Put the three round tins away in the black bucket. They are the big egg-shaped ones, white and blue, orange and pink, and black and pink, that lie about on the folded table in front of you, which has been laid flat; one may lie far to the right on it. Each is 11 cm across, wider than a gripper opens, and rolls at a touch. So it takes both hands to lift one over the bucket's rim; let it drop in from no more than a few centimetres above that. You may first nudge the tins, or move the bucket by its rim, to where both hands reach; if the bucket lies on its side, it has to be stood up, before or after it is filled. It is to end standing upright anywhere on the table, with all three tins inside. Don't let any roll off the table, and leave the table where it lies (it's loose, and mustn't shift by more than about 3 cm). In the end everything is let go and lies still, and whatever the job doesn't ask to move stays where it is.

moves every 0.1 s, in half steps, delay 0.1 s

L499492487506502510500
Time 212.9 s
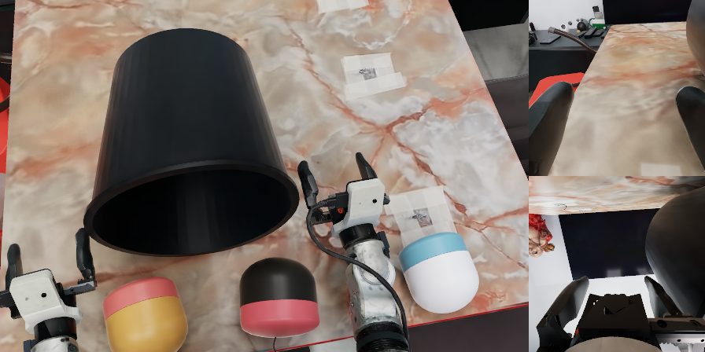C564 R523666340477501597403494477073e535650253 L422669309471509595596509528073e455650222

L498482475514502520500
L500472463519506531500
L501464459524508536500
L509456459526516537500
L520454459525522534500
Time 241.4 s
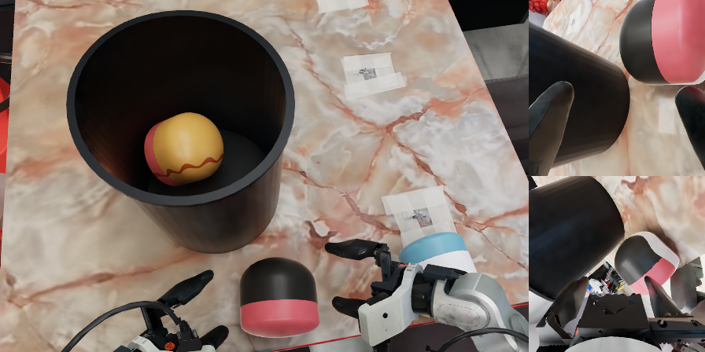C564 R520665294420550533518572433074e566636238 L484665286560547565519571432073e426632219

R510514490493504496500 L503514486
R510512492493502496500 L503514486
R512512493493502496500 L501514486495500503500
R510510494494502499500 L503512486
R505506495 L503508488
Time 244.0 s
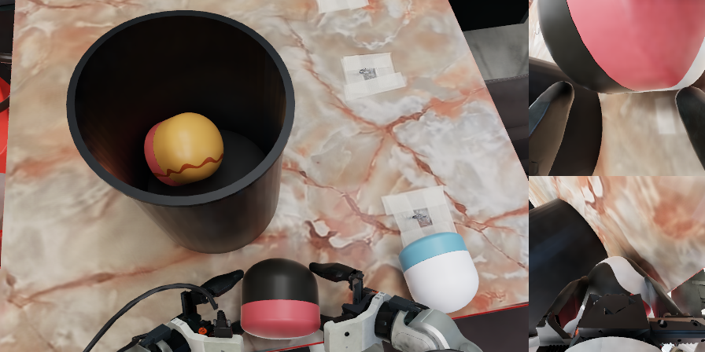C564 R516683293426551544506571430074e556643234 L491684291564552557504571430073e433640231

R503350507513502507500 L537344510512508494500
R500344508512502509500e515482479 L532340512512508494500
R494344509512500509500e516486493 L528340511510508494500
R492344508512500509500 L526340512510508494500
R487348513511498507500 L519344515508508492500e518490572
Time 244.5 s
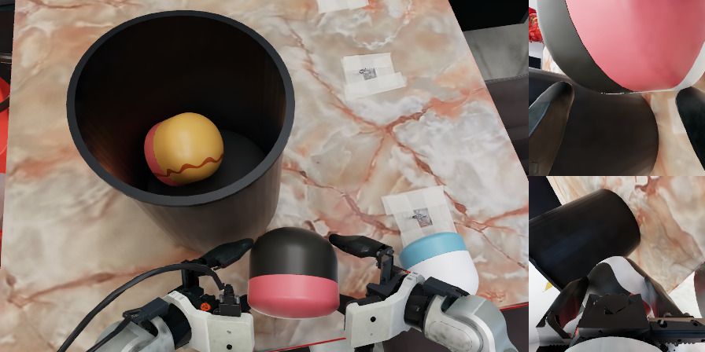C564 R520651296428546552502576435074e562637232 L495652295564550558500576435073e431636238

R482350516509496506500 L515346516508508492500e522480583
R471354526507494506500 L502352527506506491500
R462360530504492507500 L494358534506504493500
R448384548501490506500 L479380548502502492500
R437402561497490505500 L470396561500502492500
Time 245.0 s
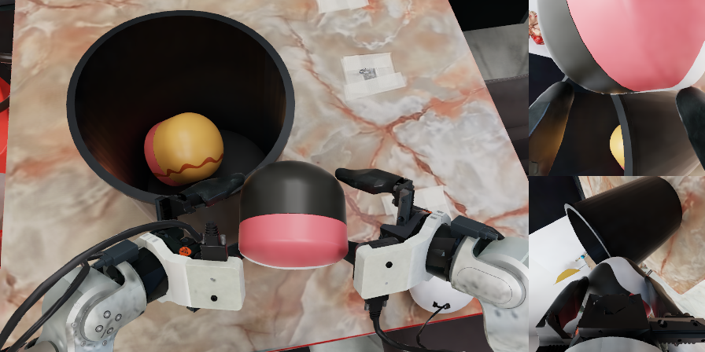C564 R516620305428543554502580440074e568630250 L491622304564546562503579439073e432628253

R435442567495488505500 L465434562497504493500
R438474564493490503500 L470460557497506493500
R440494562493488503500 L473476553499506494500
R455494545500492502500 L487476538503506495500
R454502547502490500500 L488484536503506495500
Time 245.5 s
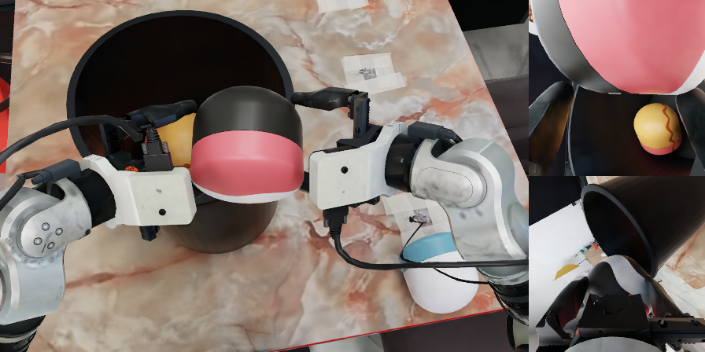C564 R504613319424545547505576435074e565619271 L479616318561547564509576436073e432622257

R451508552502490500500 L484490542503506495500
R440508562502488499500 L475492554504504493500
R453506545504490499500 L487492540505506495500
R455510545504490499500 L487496538505506495500
R455510543504490499500 L489498539505506495500
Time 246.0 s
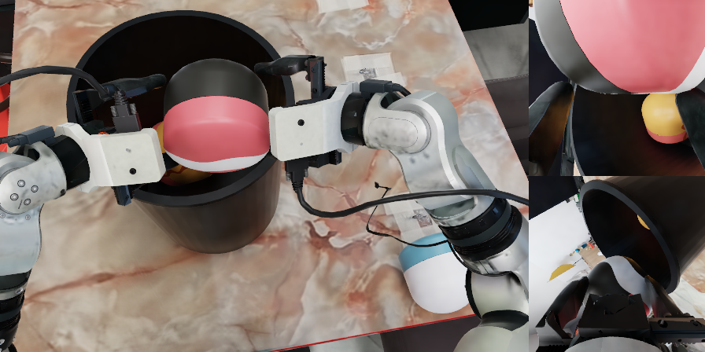C564 R497617330423547543508574434074e558618280 L472619327559548565511575434073e432621258

R452508546504490499500 L486498544506504493500
R460506538506490499500 L491496537506504493500
R467500527506492499500 L500490529505506495500
R471496520508492502500 L503488523507506496500
R472490516508492502500 L503486521507504496500
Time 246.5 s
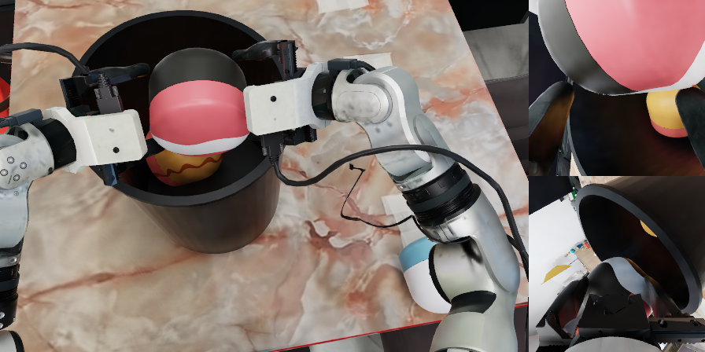C564 R490622339423549540511573433074e550618285 L466624335559549564513573433073e433619260

R470488514508492502500 L504484517507504496500
R473484510508492502500 L507480516507504496500
R473484508508492502500 L507480514507504496500
R475484509508492502500 L509480514507504496500
R473484508508494502500 L507480516507504497500
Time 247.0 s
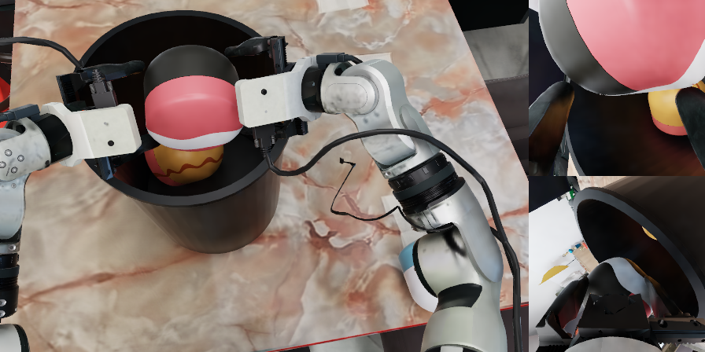C564 R488625342422549539512573432074e546617286 L464626337559549565514573433073e434618262

R476482507508494502500 L509478514507504497500
R479478501508494502500 L512476509509504496500
R482476498508494502500 L515474506509504496500
R482474498510494502500 L515472506509504496500
R482472498510494502500 L516472504507504496500
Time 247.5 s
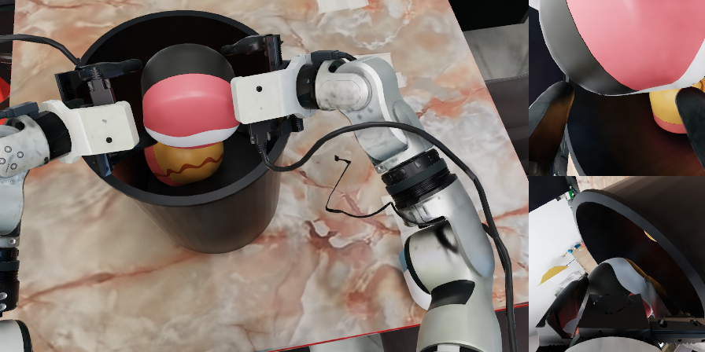C564 R487626343422550538513572432074e544617287 L463627338559549565514573433073e435618262

R482474496508494502500 L516472504507504496500
R483478494505494503500 L514476503507506497500
R485484494505494503500 L514482501505506497500
R487488493503494503500 L515486499505506497500
R487490493502494500500 L515488499503504497500
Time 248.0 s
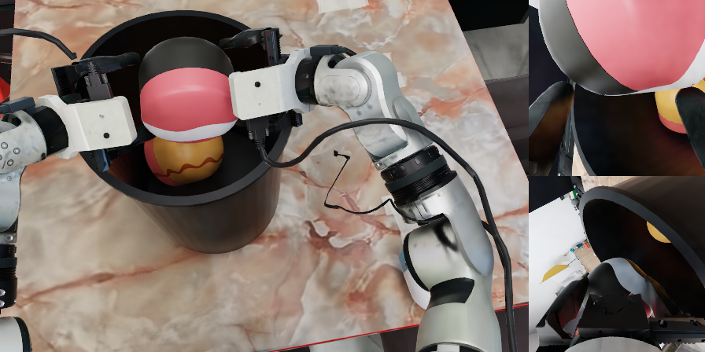C564 R487624344422548540512574434074e544616288 L462625339558547566514574434073e435617263

R489492493 L515490499
R489494493 L515492499
R489496493 L515492499
R489496493 L515492499
R489496493 L513492499
R489496493 L513492497
R489496493 L515492497
R489496493 L515492499
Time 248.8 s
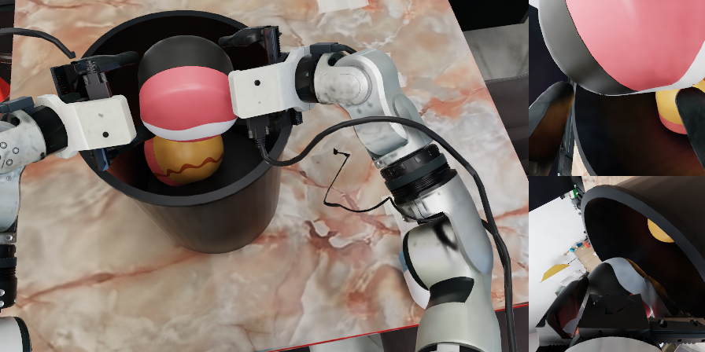C564 R487623344422549540513574434074e544616288 L462625339558547566515574434073e435617263

R489496493 L513492499
R489496493 L513492499502506499500
R507496496 L497492495502506499500
R525496500 L479494491
R538496503 L464494488
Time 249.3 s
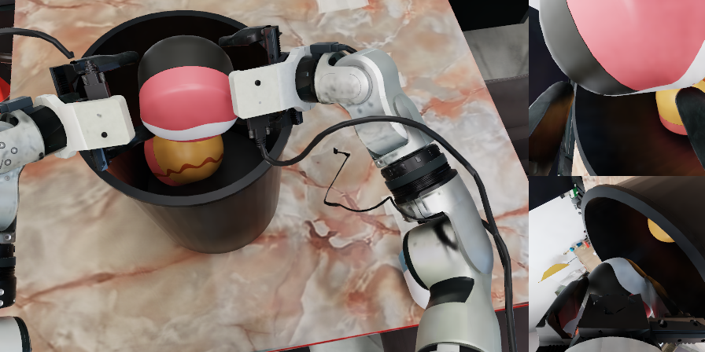C564 R487622343421548538515575436074e545616287 L463624338561546565513575435073e434617262

R551500512 L447496490
R570498506492510498500 L469490476497496497500
R578496493487516495500 L504480458495498495500
R560496491489514495500 L515482462495498497500
R558500487487514495500 L524480458495498497500
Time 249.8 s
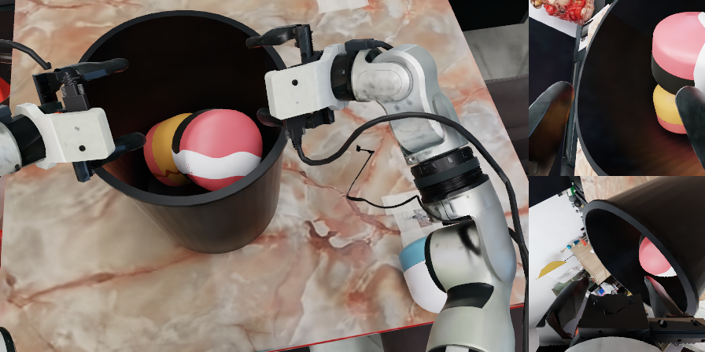C564 R497621341422550537516573434074e550615285 L463620332565543563512575435073e432618259

R570506483483516492500 L525486452491498496500
R587508479480520489500 L534486440491498496500
R586512475479520491500 L534492440491498496500
R587520471479522491500 L534502440491498496500
R587524471479522491500 L532508442491498496500
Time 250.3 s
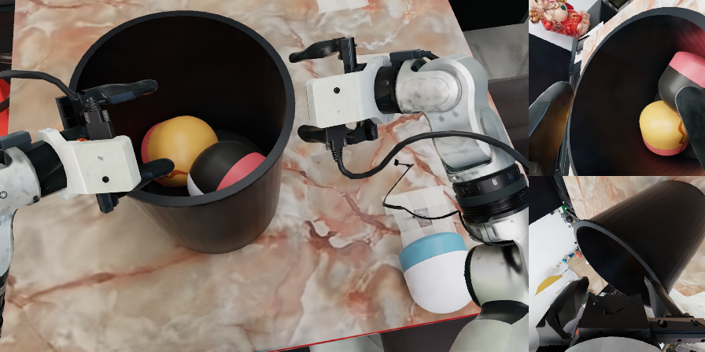C564 R511623335429560537515564425074e559615279 L473616320569543559513573432073e430622255

R583528470479520491500 L529516447493496496500
R582532472481520492500 L525522454494494499500
R582534472481520492500 L524528458494494499500
R580536471483520492500e540478450 L523536462494494501500
R580538471483520492500e538476449 L523544464494494501500
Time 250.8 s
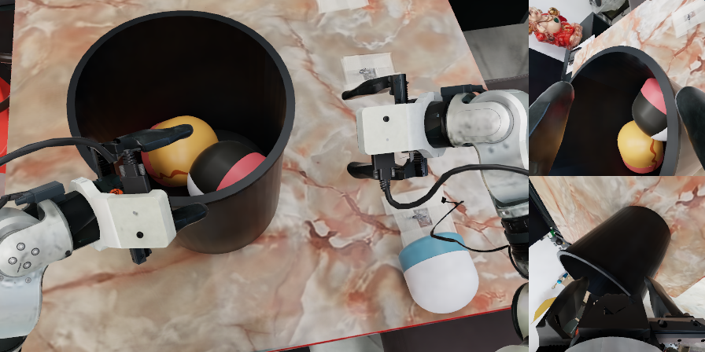C564 R526631327437569534511552415074e568614270 L483619308572542556513571430073e429627251

R578538473484520490500 L519546470496492501500
R572538473485520493500 L518550473496492501500
R574538474486520491500 L516552477495490503500
R576542474486520491500 L515556479495490503500
R575540476488520491500 L515560481495490505500
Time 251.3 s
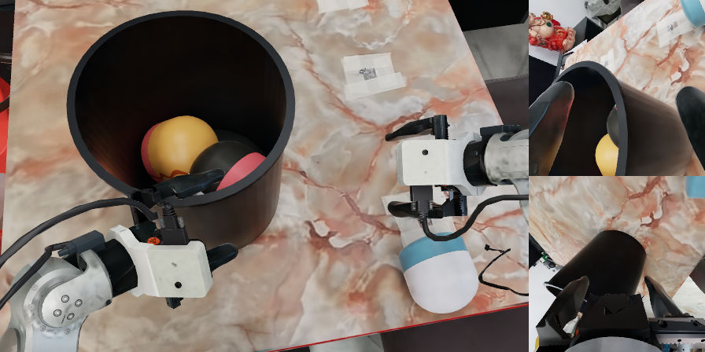C564 R539642319444577530505540408074e574612260 L490627300572542556514570430073e431632246

R578542475486520489500 L516564483497492505500
R578542475486520489500 L516566485497492505500
R578544473484520488500 L515568487497492505500
R581548469485520486500 L515568489499492506500
R581550467483520486500 L515570489498492508500
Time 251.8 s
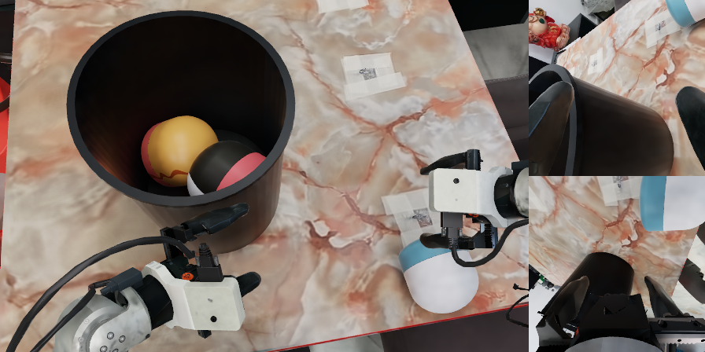C564 R552652312450582527497529404074e576613254 L496638296571542557515570430073e433637241

R582550466483520486500 L516574493498492508500
R584550464480520487500 L513580497498490510500
R585552460478520487500 L513582497498490510500
R586550458478520487500 L515584499498490510500
R583550453476520486500 L514580501498492510500e526524475
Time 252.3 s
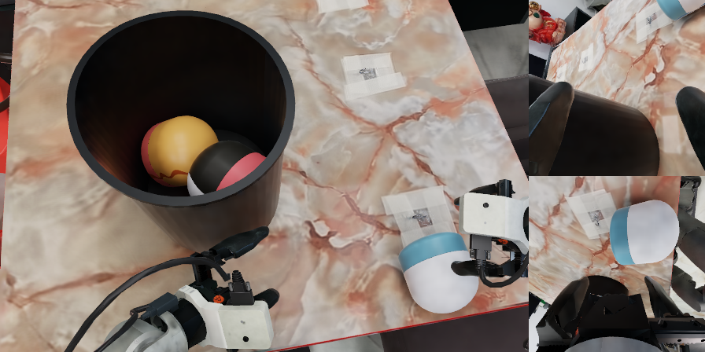C564 R564661307456586524489521403074e576614251 L501649294568543559515571431073e436641237

R576546456478518487500 L510574502498492510500
R567538460480516487500 L504564501500494510500
R558530464482514488500e501490502 L501556502500494510500
R553522467484512490500e501488504 L502550500498494510500
R546518472486512491500 L500544500496494507500
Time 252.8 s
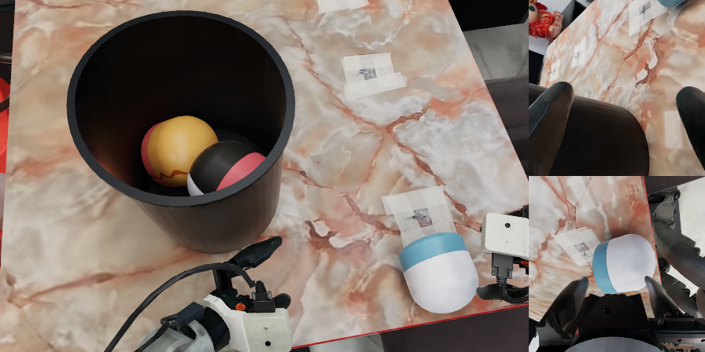C564 R574669300461591517482511402074e576616251 L505660296565544562515573433073e441644235

R542514477488512491500 L497540497496494507500
R538512476488510491500 L495536497496496507500
R538510478490510491500 L497534497498496508500
R539512474488510491500 L497534497498496508500
R538512476488510491500 L497532497499496506500
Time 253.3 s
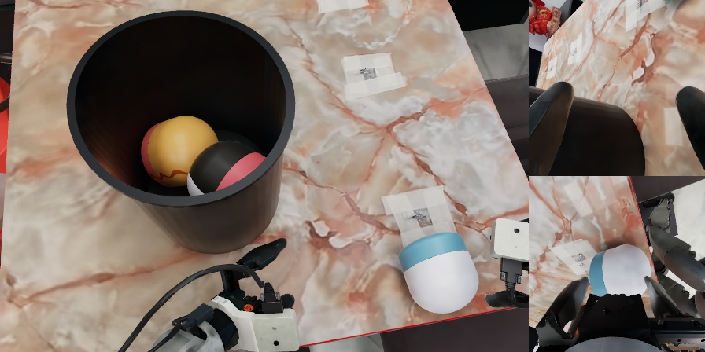C564 R577671298462591516479508403074e576616252 L507664296563545563515573433073e442645235

R536510478490508491500 L495530495497496505500
R532508479490508491500 L493526494497498505500
R527504480492506492500 L493522494497498505500
R524504483492506492500 L493520494497498505500
R524502485492506492500 L491520494495496505500
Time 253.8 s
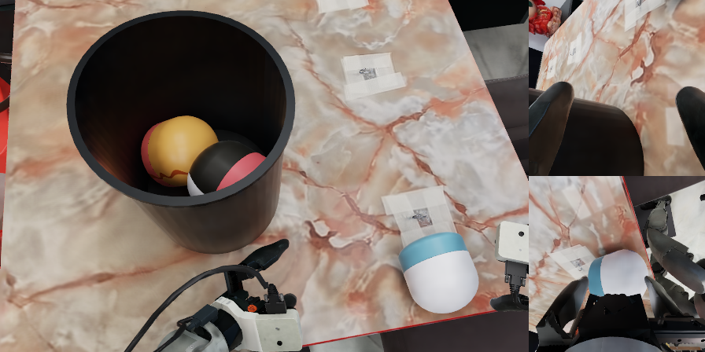C564 R579672298463592515478507403074e575616253 L507665297563545563514574434073e443646235

R524502483492506492500 L491518494495496505500
R520502486493506494500 L493514494497498505500
R514502491497504497500 L497510495
R509500498 L499506498
L498504500
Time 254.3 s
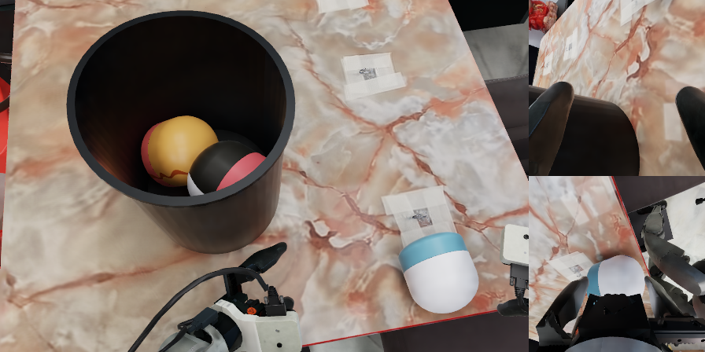C564 R581672296466593513476504403074e576616253 L506667296561547563514573433073e443646235

hold
hold
hold
R498514501
R498530501498500500500
R491552502
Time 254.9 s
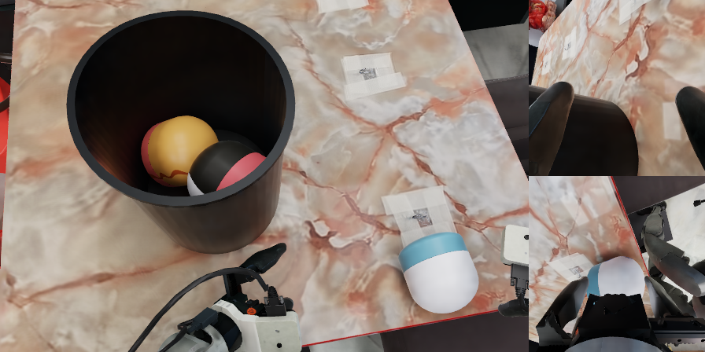C564 R581674296465593512477504403074e575617254 L506667296561548563513573433073e443646235

R488566499494500499500
R476560497492500498500
R469546499494498499500
R458528503
R447520506500494502500
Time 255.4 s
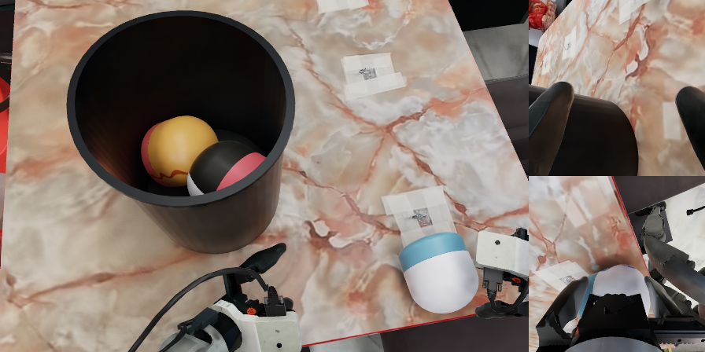C564 R576684297466594510477502403074e572623256 L506667296561548563513573433073e443646235

R434514509500492502500
R424512511501490504500
R416510509503488505500
R418508508503488505500
R418506510503488505500
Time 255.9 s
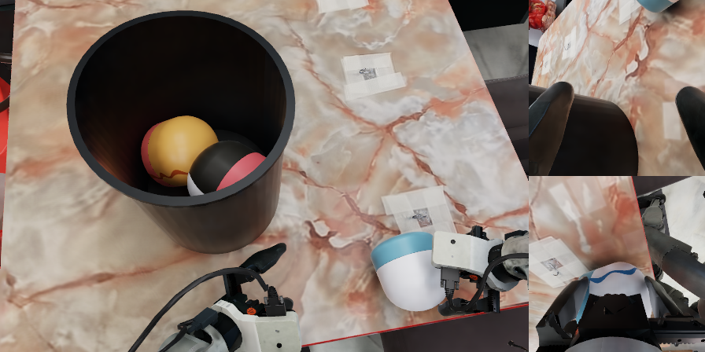C564 R563686299464593508484502401074e572624254 L506667296561548563513573433073e443646235

R421504506501490506500
R420502508503490505500
R424502507503490505500
R445500506503492505500
R454500506503494505500
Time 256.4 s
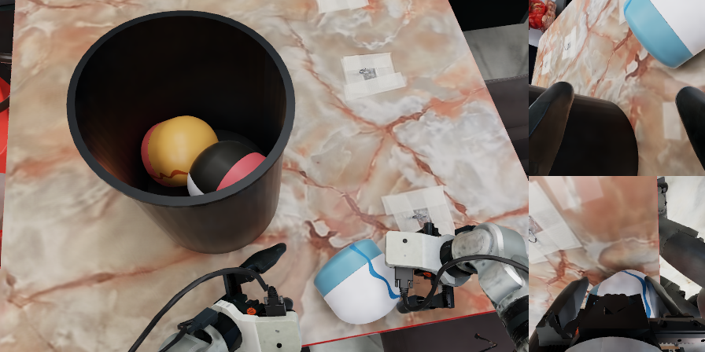C564 R547687300461592505492502400074e570627255 L506667296561548563513573433073e443646235

R456500504501494502500
R452500505503494505500
R460500503503494505500
R472498504
R474498504
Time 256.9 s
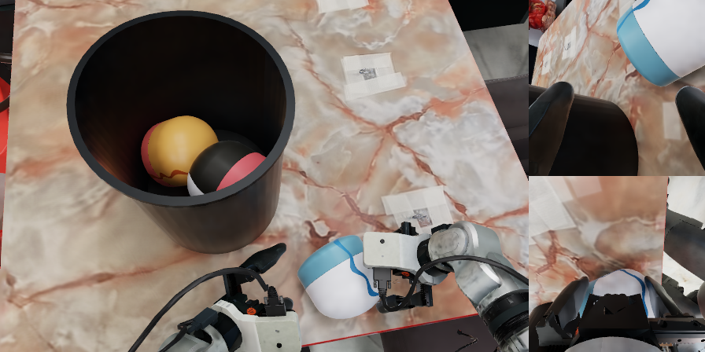C564 R541687300460591504495502400074e569629256 L506667296561548563513573433073e443646235

R474496504
R470498505503496503500
R470496505503496503500
R470498505503496503500
R476498505
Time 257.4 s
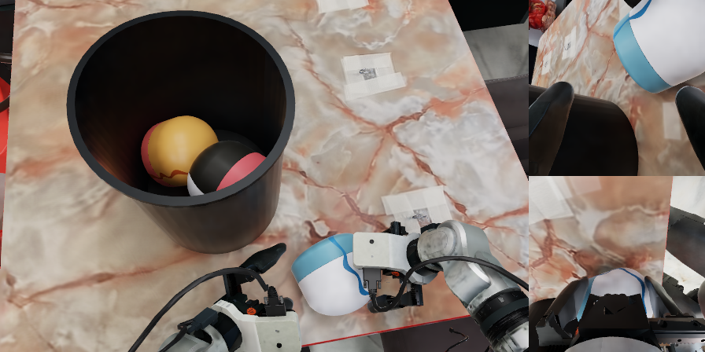C564 R537687300459591503497502400074e568629257 L506667296561548563513573433073e443646235

R482496506
R487496505
R487496505
R488496506
R488496506
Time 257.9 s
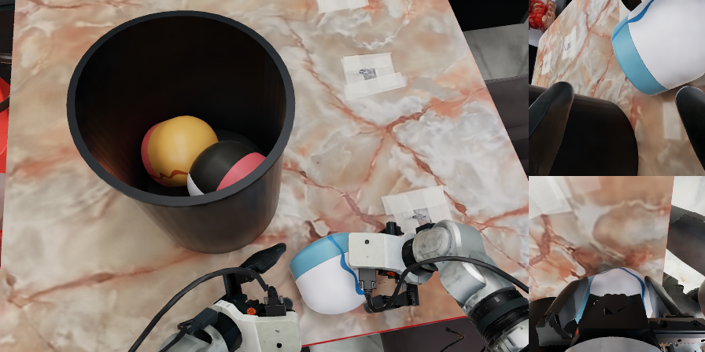C564 R536687300459591503497502400074e568630257 L506667296561548563513573433073e443646235

R491496504
R493498503
R498498501
hold
hold
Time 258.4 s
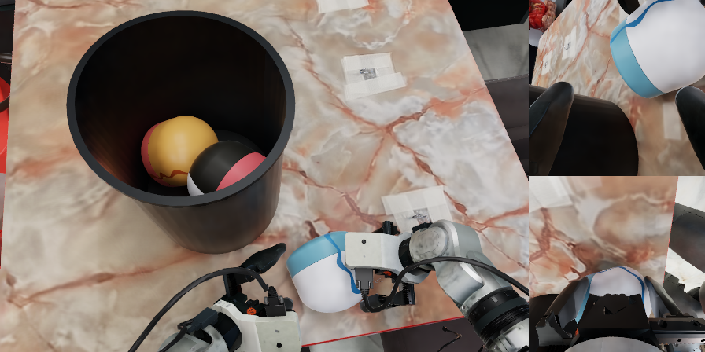C564 R535687300458591504498503400074e568630256 L506667296561548563513573433073e443645236

hold
R502500500507500506500 L499512506496504501500
R504502501514502509500 L497526512491508502500
R506502499523502516500 L498542518483514502500
R507502497527502518500 L499552520479518503500
R507500497528502521500 L499552520477518503500
R504498499530502521500 L502548517477518501500
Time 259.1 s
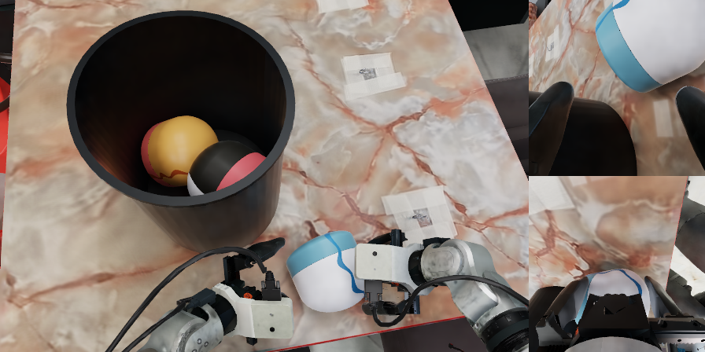C564 R536688300450585518495518402074e569631251 L505675300564556552503566425073e443643241

R504500499528504521500 L503540513479516501500
R504500499528502519500 L503536513479516501500
R505502497525502516500 L504530511479516501500
R505502495523502516500 L504528509482514500500
R503502495521502515500 L504522507482514500500
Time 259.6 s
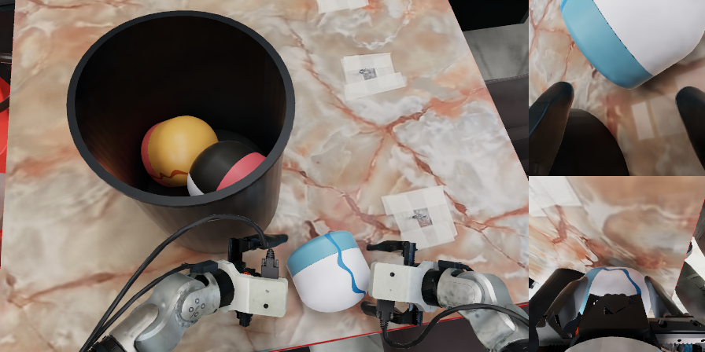C564 R537688300441573535490536407074e569632245 L505683303568563537492556418073e445641249

R504504493521502515500 L507520506482514500500
R500506490516502510500 L515524506485510501500
R499508487511500507500 L523528507490506500500
R490508490 L532522503494502499500
R484510490 L536512502
